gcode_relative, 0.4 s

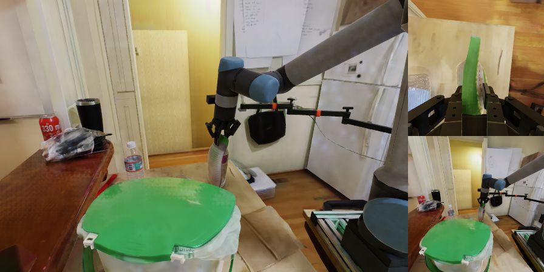R 410 -343 182, 6 -23 -97, -98 -21 -1, 23. Camera 536 385 476, -8 -93 -35, -100 9 -1

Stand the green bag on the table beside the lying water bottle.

G91 G1 X0.3 Y-0.3 Z0.1 A0.0 B0.0 C0.0 S62.8
